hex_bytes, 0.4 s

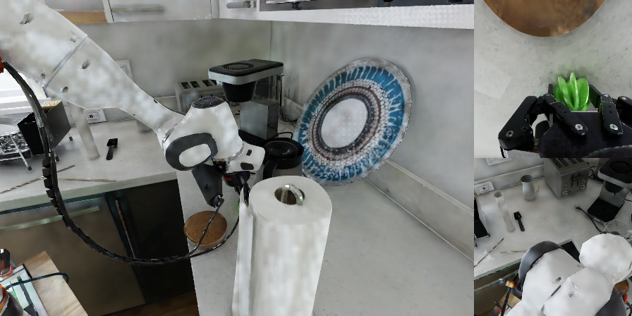R 21 494 555, 26 96 11, -39 0 92, 61. Camera 514, -1 51 86, 100 2 0

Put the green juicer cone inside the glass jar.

7DF79B37A81D8F0934C33
